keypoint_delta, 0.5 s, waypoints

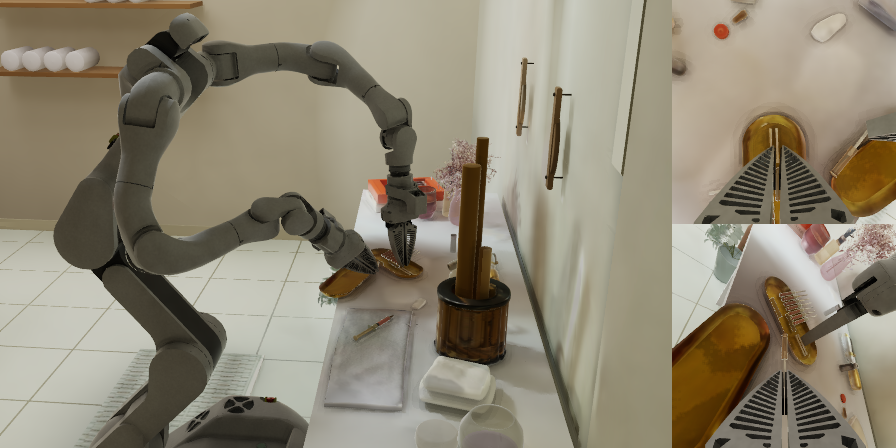R 96 786 1818, 58 64 51, 75 -66 -3, 2. L 182 802 1906, 6 99 -9, -87 1 -49, 6. Camera 836, 0 34 94, 100 0 0

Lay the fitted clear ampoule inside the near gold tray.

R463491513503510480498519476 L499505502505501503497500499
